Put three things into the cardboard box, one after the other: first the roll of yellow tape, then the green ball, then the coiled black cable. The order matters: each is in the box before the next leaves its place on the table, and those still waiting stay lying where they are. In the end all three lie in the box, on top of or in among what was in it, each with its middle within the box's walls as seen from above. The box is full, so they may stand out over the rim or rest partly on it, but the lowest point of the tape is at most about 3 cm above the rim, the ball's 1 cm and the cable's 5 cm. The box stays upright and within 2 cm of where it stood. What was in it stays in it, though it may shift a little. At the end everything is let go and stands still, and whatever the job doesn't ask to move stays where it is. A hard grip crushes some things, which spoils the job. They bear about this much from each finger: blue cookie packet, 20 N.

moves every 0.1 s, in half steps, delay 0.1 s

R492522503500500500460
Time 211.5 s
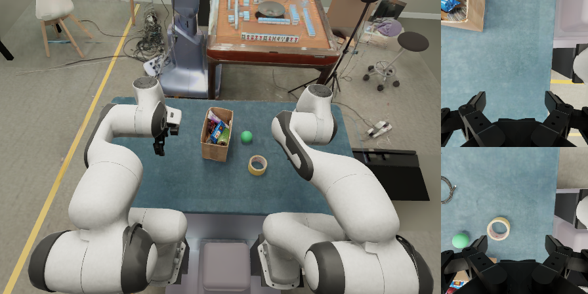C557 R570713381499600501498501400085e568629263 L445713383500600499498499400085e443628265

R483542508500502500460
R475562511500502500462
R475562514500502500472
R475558514500504500481
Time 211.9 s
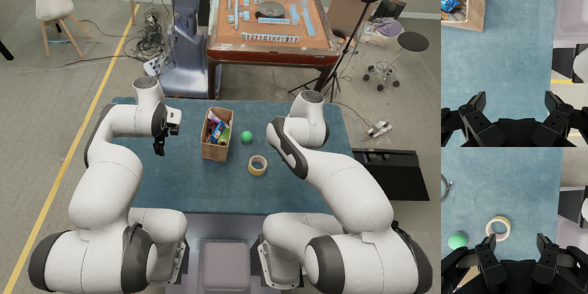C557 R567721383499600501497501400056e568627266 L445713383500600499498499400085e443628265

R475560514500504500492
R473562513
R476562513
R476560513499502499500
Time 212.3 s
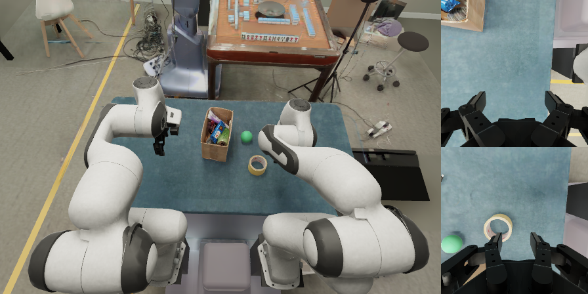C557 R562734385499600501495500400043e568624275 L445713383500600499498499400085e443628265

R475560514499504499500
R472560514
R473560513
R476560510500504500500
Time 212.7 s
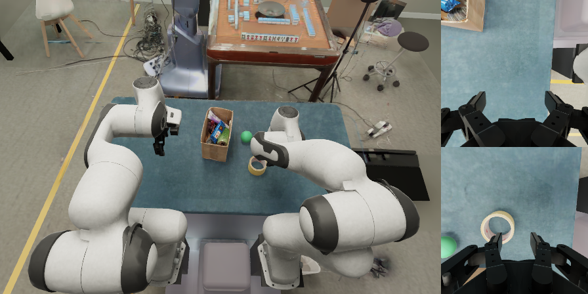C557 R557746387500600500494500400043e567621287 L445713383500600499498499400085e443628265

R477556511
R486536508
R490530507
R493528507
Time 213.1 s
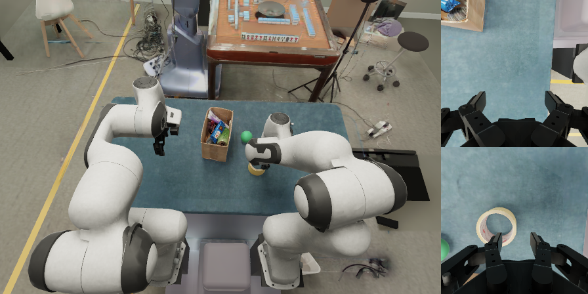C557 R553756389500600500492500400043e566620299 L445713383500600499498499400085e443628265

R492534506
R493530504
R496518504
R494516503
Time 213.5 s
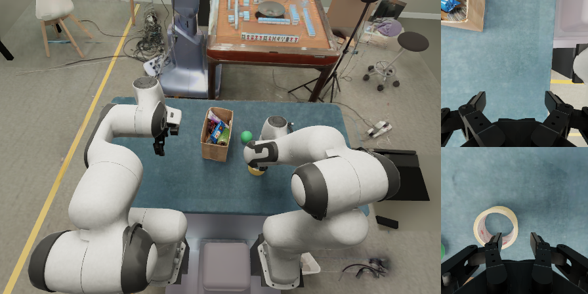C557 R552762390500600500492500400043e565621305 L445713383500600499498499400085e443628265

R497516503
R497516503
R497516503
R496514504
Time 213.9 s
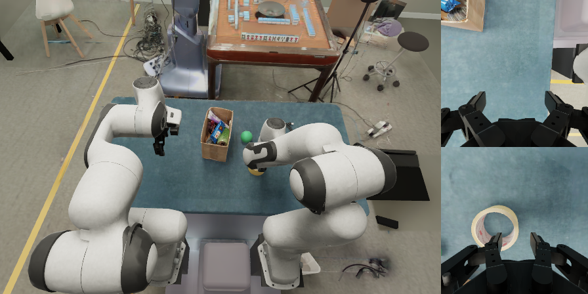C557 R551765390500600500492500400043e565621308 L445713383500600499498499400085e443628265

R497510503
hold
hold
hold
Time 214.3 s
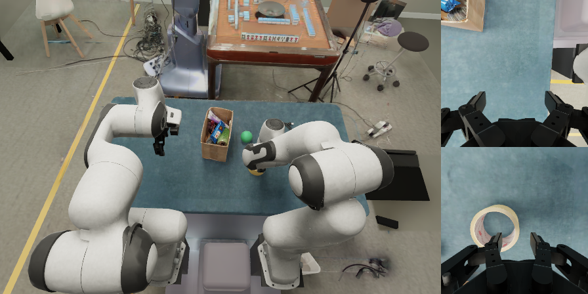C557 R551766390500600500492500400043e565621311 L445713383500600499498499400085e443628265

R500518500
R499538499
R499552499
R500552500
R501540501
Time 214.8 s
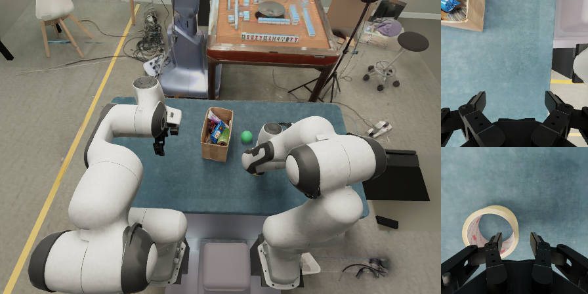C557 R550774390500600500492500400043e564623318 L445713383500600499498499400085e443628265

R500534503
R500526503
R501520501
R501512501501502499460
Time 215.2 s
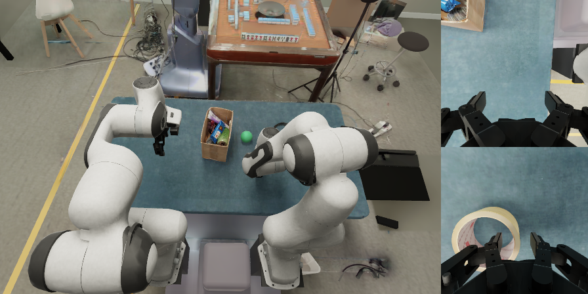C557 R550780390500600500492500400043e564625326 L445713383500600499498499400085e443628265

R501506501501502499460
R500502500500500500461
R500502500499500501471
R500502500500500500481
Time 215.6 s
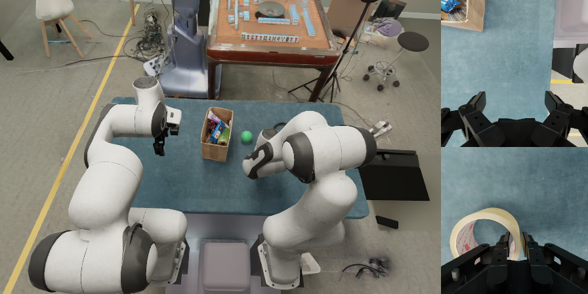C557 R550781390500600500491500400015e564626328 L445713383500600499498499400085e443628265

R500502500500500500490
R500490500500500500490
R500478500500500500490
R500454500
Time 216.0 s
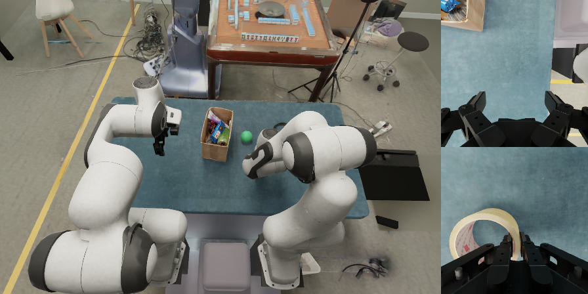C557 R550780390500600500491500400011e564625326 L445713383500600499498499400085e443628265

R500438497
R501436496
R501440496
R500466497
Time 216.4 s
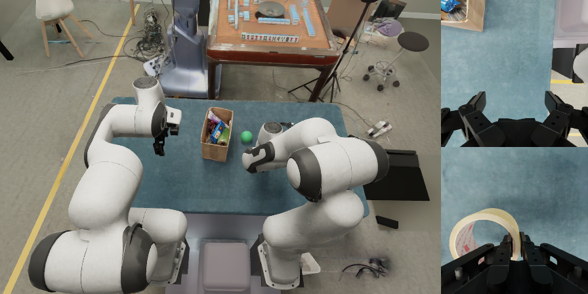C557 R550769390500600500491501400011e565622315 L445713383500600499498499400085e443628265

R497488497
R497504497
hold
hold
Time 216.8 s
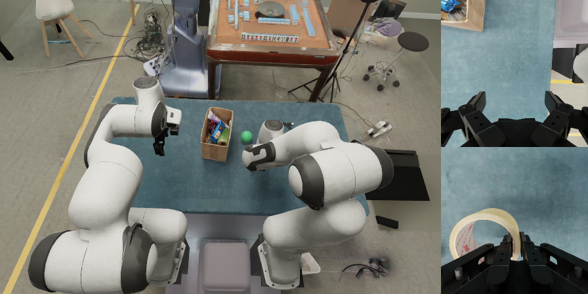C557 R550767390500600500492500400011e565621310 L445713383500600499498499400085e443628265

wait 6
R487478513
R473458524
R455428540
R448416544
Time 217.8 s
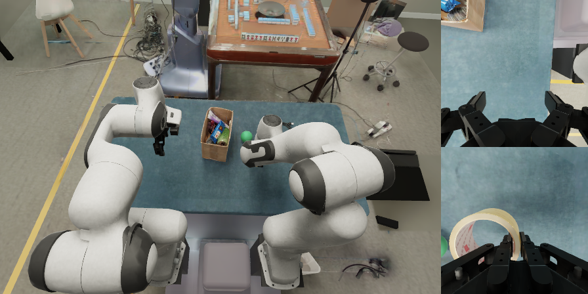C557 R546760393500600501492501400010e564621307 L445713383500600499498499400085e443628265

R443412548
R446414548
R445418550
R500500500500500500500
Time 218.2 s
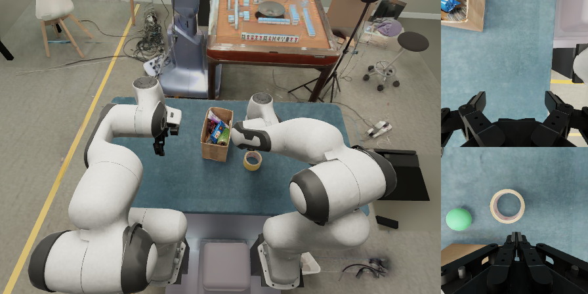C557 R535742403500600501492501400002e564621303 L445713383500600499498499400085e443628265

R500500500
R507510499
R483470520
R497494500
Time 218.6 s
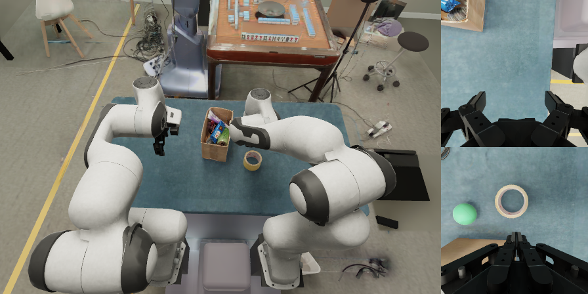C557 R533739405499600502492502400002e564621303 L445713383500600499498499400085e443628265

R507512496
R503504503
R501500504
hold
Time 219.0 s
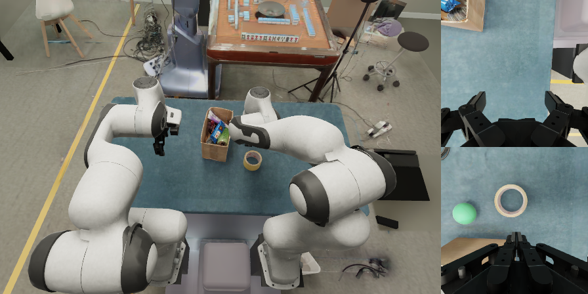C557 R533739404500600501492501400002e564620303 L445713383500600499498499400085e443628265

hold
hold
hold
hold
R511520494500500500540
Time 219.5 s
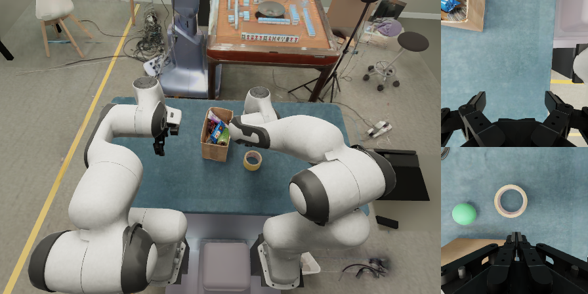C557 R533739404500600501492501400002e564621304 L445713383500600499498499400085e443628265

R520540486500500500540
R528558480500500500538
R528558480500500500528
R527554482497500500519
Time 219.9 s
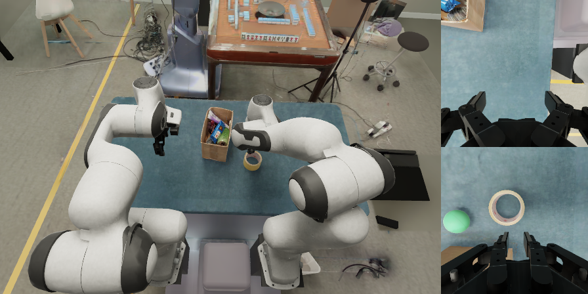C557 R537748401500600500491500400029e564621306 L445713383500600499498499400085e443628265

R525552483497500500510
R514534492
R508528494
R507526496
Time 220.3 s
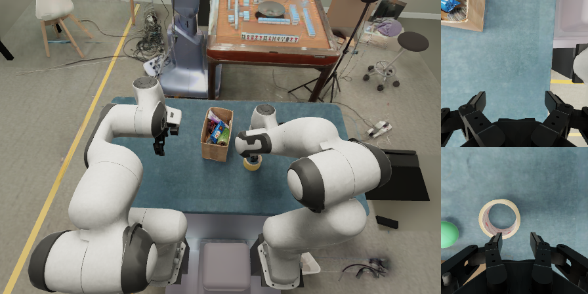C557 R542757398500600499491499400043e564621310 L445713383500600499498499400085e443628265

R510532493
R510528496
R506518497
R503514497
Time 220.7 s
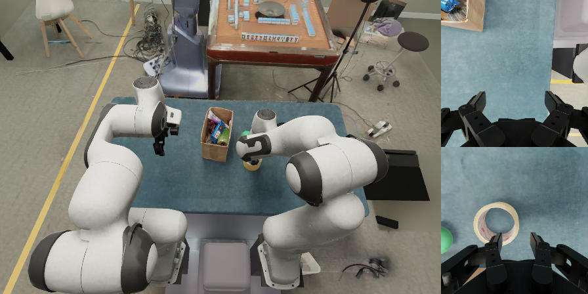C557 R543762397500600499491499400043e564622314 L445713383500600499498499400085e443628265

R504514496
R506516497
R506516497
R504514499
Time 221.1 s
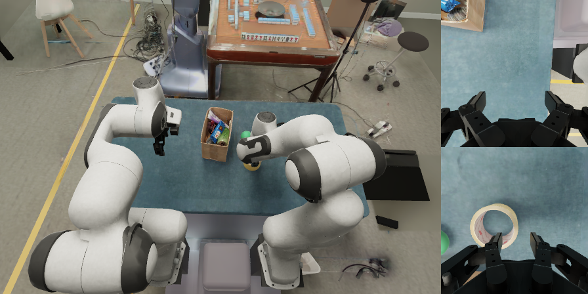C557 R544765397500600499491499400043e564622316 L445713383500600499498499400085e443628265

R503506500
R500502500
R500500500
hold
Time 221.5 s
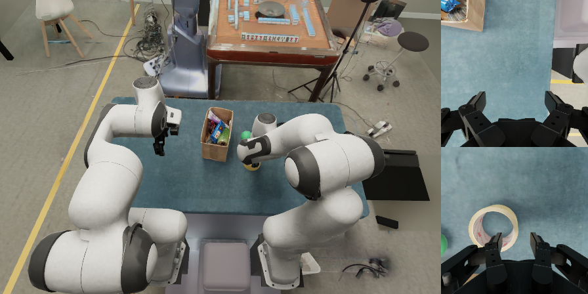C557 R544766396500600499491499400043e564623318 L445713383500600499498499400085e443628265

R500518500
R500536500
R501550499
R501548499
R501536501
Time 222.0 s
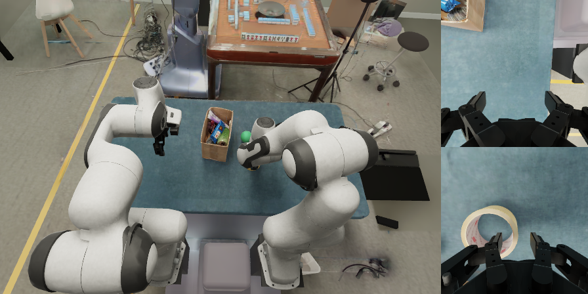C557 R544774396500600499491499400043e563624324 L445713383500600499498499400085e443628265

R499532501
R500524503
R500518500
R500510500500500500460
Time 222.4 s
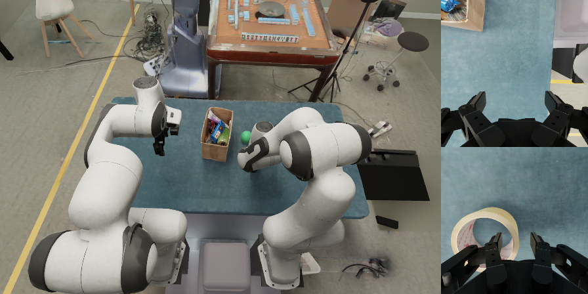C557 R544780396500600499491499400043e563627330 L445713383500600499498499400085e443628265

R500506500500500500460
R499502501500502500461
R499500501500500500472
R499500501500500500481
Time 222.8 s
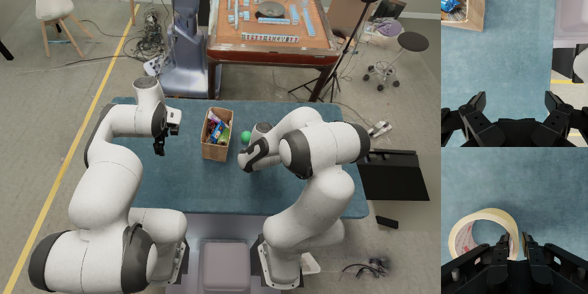C557 R544781396500600499491499400015e563627331 L445713383500600499498499400085e443628265

R500500500500500500490
R500490500500500500490
R500478500500500500490
R500454500
R500440497
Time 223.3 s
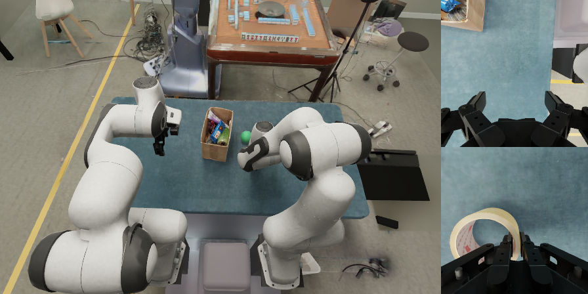C557 R544778397500600499491499400010e563626329 L445713383500600499498499400085e443628265

R500436497
R500440497
R500466497
R500488497
